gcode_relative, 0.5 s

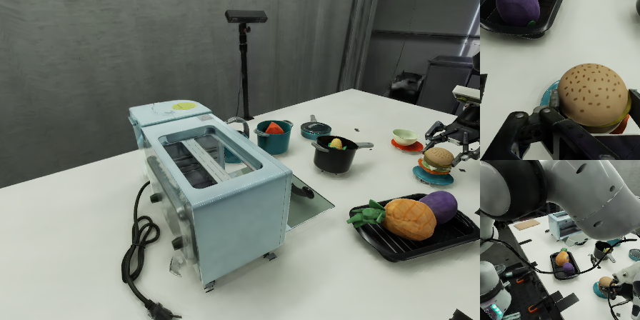R 470 -258 60, 11 80 -59, 99 -12 2, 68. Camera 283 560 445, 70 -50 -52, -59 -81 -2

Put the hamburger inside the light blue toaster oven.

G91 G1 X47.2 Y96.4 Z40.5 A0.6 B0.2 C0.5 S27.8
